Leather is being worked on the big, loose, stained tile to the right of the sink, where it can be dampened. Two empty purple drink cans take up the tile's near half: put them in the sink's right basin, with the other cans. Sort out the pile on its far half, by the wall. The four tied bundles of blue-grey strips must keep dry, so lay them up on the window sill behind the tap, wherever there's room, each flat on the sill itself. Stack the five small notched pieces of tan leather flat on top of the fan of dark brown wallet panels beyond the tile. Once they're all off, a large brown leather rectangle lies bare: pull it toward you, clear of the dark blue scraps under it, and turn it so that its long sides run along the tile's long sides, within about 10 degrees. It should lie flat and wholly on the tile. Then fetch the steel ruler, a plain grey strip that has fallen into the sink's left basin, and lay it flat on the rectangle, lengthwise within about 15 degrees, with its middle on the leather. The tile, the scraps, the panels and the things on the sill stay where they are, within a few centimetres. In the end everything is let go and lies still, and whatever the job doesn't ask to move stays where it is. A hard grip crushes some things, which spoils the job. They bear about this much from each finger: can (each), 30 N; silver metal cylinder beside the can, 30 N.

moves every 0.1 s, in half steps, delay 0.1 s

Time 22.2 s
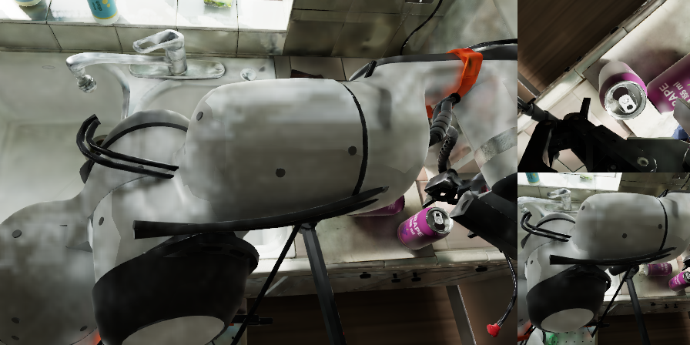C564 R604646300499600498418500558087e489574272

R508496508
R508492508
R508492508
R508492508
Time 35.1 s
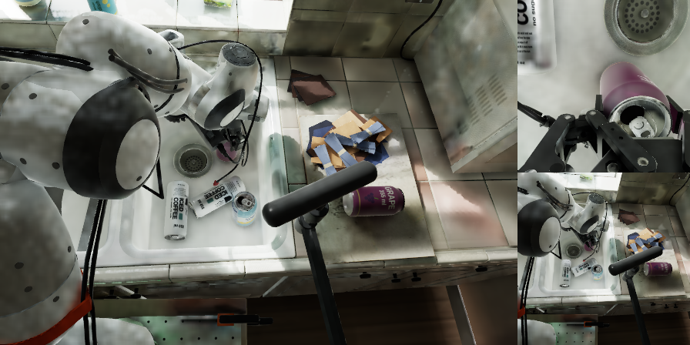C564 R500718376497600501443497582063e458578295

hold
hold
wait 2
R498498499498500499524
R498498499498500499524
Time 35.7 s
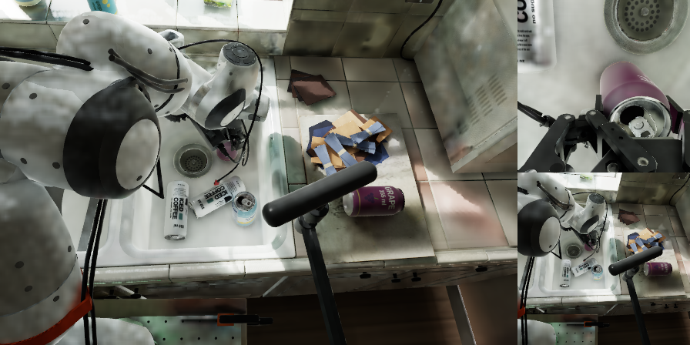C564 R501718376497600502443497582063e458578295

R498486499498500501523
R499476498498500501510
R499446498
R497418495
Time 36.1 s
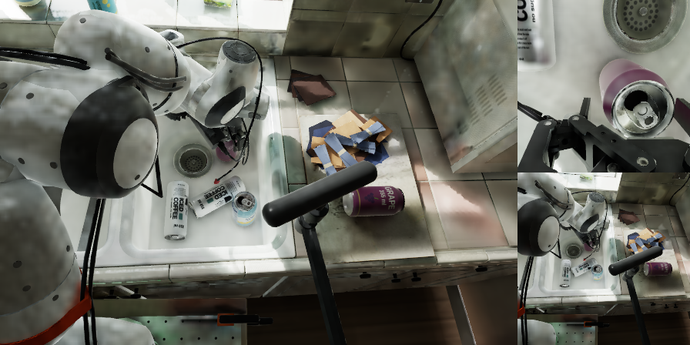C564 R501716377497600501443497582087e457578295

R502382486496506501500
R509354475492514500500
R530342456488520499500
R549342443486524498500
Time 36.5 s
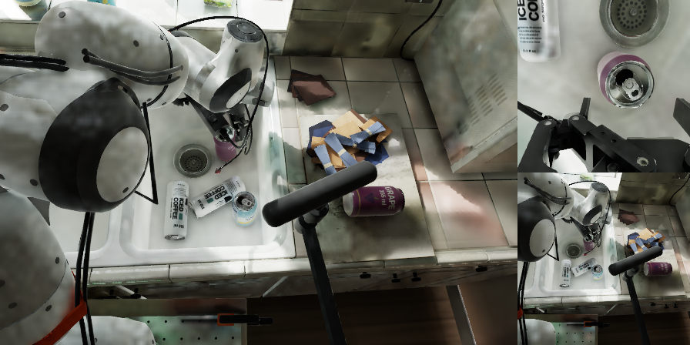C564 R502703378496600500445498584087e457574290

R575362423485524496500
R597382410483526495500
R615406399481526493500
R629422392481528493500
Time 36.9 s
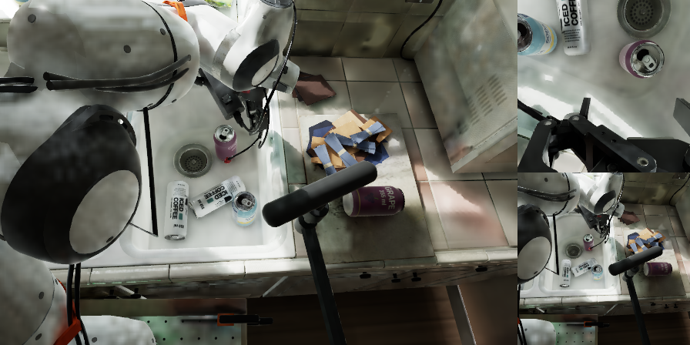C564 R513682369495600494455503589087e459567280

R638432388481528493500
R643434387481530493500
R644434390480530490500
R645434392480528490500
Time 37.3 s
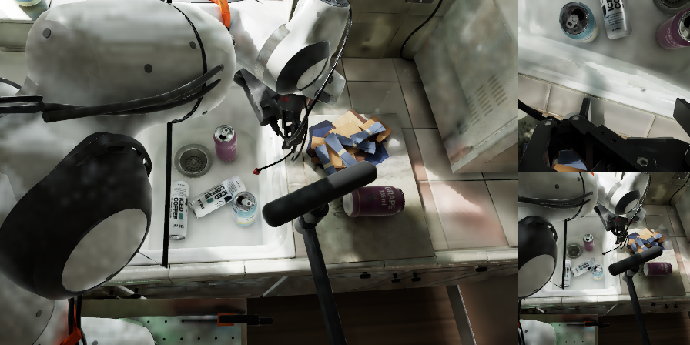C564 R533673355495599488467510594087e463566277

R648442397478528490500
R653452401478528490500
R652464407476524487500
R650474412476522489500
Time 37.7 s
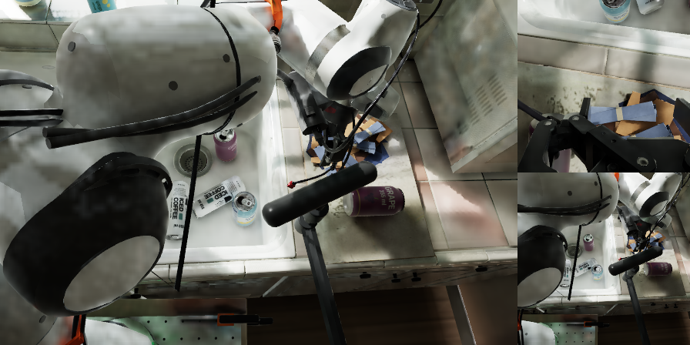C564 R553663341495598483481516597087e468568277

R636480421478518490500
R625482428477518492500
R609486436481516493500
R596488443483514493500
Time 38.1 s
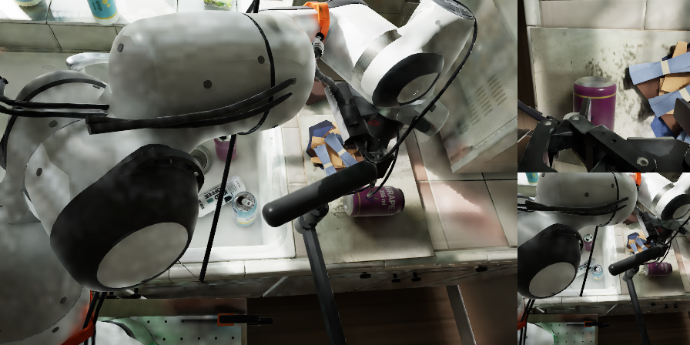C564 R571660330496597476491523597087e475573282

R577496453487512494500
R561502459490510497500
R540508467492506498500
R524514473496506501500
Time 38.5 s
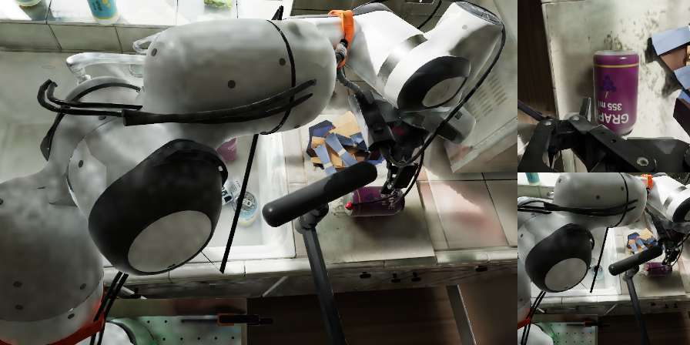C564 R581660325498596471496529596087e480577286

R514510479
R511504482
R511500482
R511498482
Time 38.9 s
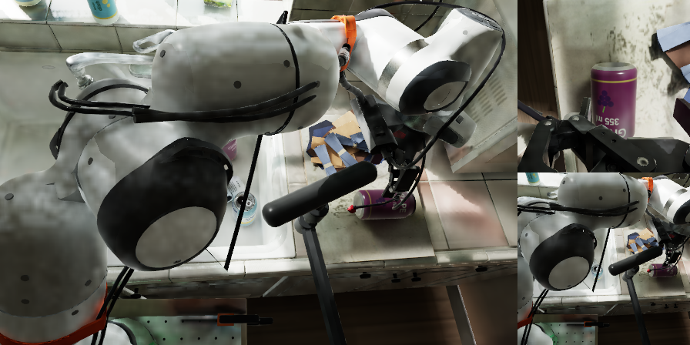C564 R582662324498595470497530595087e481578287

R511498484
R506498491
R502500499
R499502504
